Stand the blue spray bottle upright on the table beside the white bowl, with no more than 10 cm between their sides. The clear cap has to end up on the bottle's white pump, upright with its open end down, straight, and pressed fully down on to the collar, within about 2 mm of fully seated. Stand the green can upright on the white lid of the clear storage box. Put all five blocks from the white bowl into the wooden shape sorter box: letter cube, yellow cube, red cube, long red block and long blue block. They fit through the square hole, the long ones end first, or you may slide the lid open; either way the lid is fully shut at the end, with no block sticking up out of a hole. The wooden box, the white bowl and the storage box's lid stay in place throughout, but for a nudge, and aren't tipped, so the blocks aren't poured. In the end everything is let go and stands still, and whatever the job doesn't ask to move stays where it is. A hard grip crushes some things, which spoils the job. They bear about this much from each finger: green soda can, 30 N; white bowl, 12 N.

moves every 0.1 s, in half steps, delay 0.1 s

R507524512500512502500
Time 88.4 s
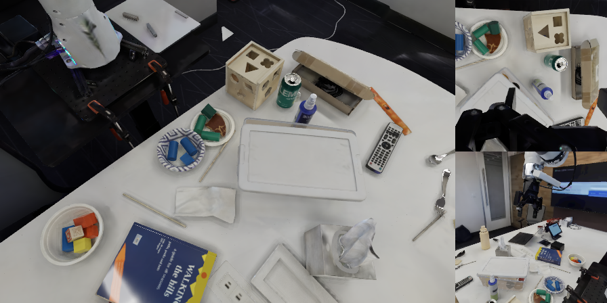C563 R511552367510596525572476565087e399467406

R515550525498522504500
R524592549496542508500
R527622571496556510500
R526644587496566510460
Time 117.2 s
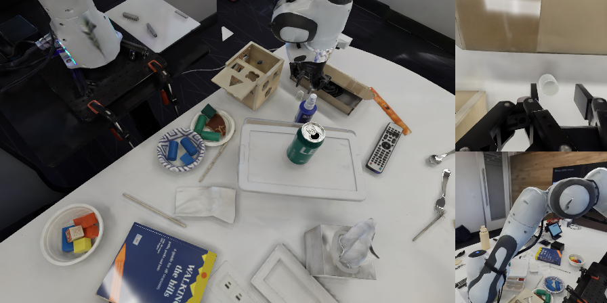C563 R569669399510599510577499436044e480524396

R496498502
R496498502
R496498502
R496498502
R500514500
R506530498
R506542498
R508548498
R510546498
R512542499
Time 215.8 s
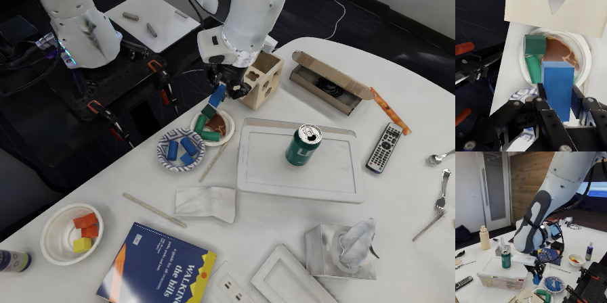C563 R497638368477596512581526448030e453485409

R594468675506526498490
R591470679506516498490
R588478666506510498490
R587484654506506498490e506512532
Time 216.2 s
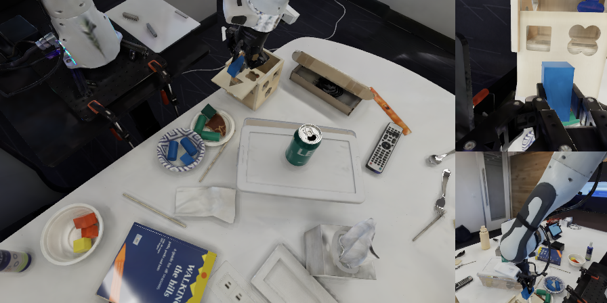C563 R510634392478596515575526439030e451484416

R574496624506504498490e515520525
R561508597506504498490
R549528568
R541544554
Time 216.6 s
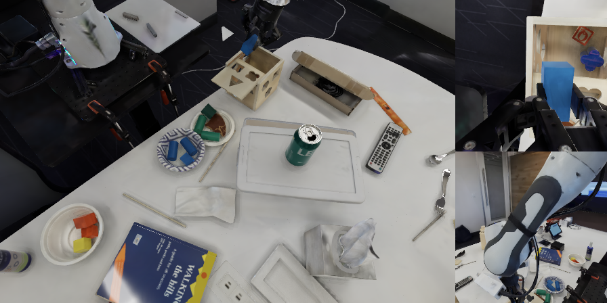C563 R519632409479597515575526439030e450485420

R526540537504504502490
R515530525
R511518517506504500490
R511508517506504498490
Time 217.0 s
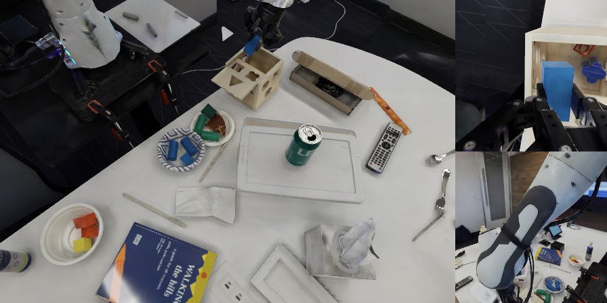C563 R522637414478597514574526438030e454489423

R517512519508502498490
R521520519508502498490
R521530519508502498490
R519536517508502498490
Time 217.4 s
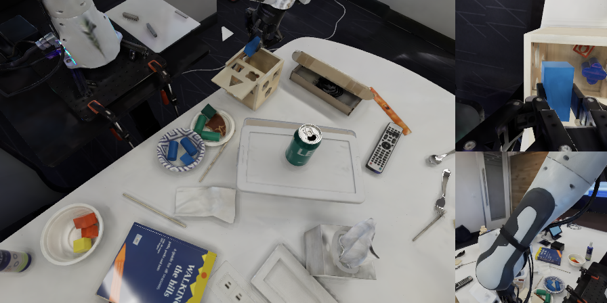C563 R522638414478596515574526438030e455490423

R517540515506502498490
R515542515506500496490
R517542515506500496490
R519542513506498494490
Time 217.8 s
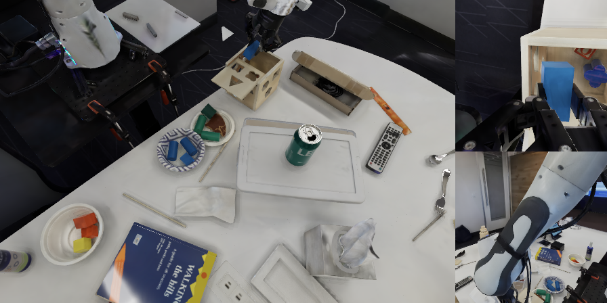C563 R522642414477596515572527437030e457493424

R521542511506498492490
R521544511508498492490
R519548511508498492490
R521550511506498492490
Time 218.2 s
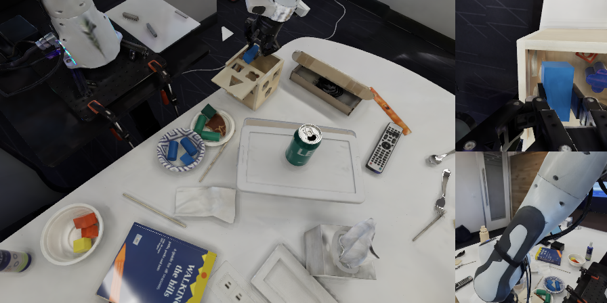C563 R522647415476596515572528437030e460496425

R522556509506498492490
R521562511506498492490
R519564511506498492490
R520566509506498494490
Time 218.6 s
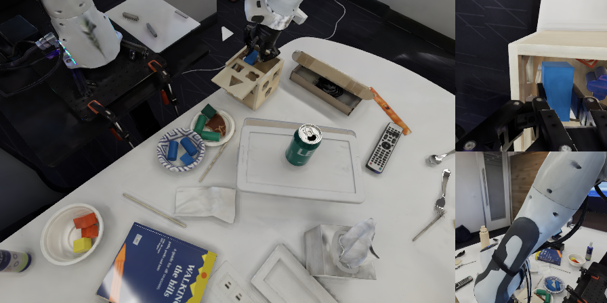C563 R522652415477596515572528437030e463499426

R516550509506498494490
R512536509506498492490
R512522509506498492514
R513512511506500492509
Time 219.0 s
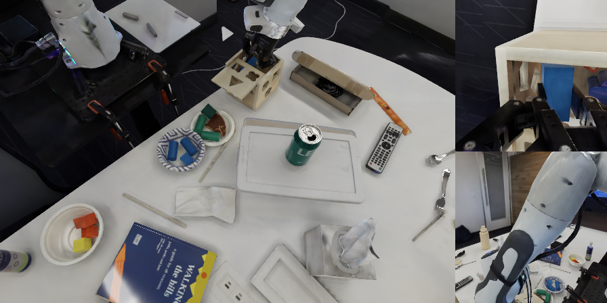C563 R521659414476596515572528437030e466504426

R515508511506500492509
R515508511506500492500
R515508511506500492500
R513508511506500492500
